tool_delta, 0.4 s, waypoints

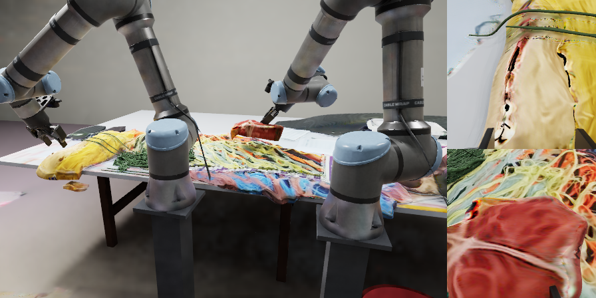R 146 285 1183, -62 76 19, 26 -2 96, 32. L -650 335 1107, 15 87 48, 95 0 -30, 72. Camera 425, 0 31 95, 100 0 0

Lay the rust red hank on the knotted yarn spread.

R480500522500500500468 L500500500500500500501
